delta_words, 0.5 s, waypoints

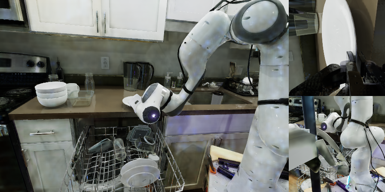R -15 357 808, -17 32 93, 4 95 -32, 6. Camera 390, 2 33 94, 100 -6 0

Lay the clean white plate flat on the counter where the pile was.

R left 8 down 16 tipnear 1 tipright 1 close 6
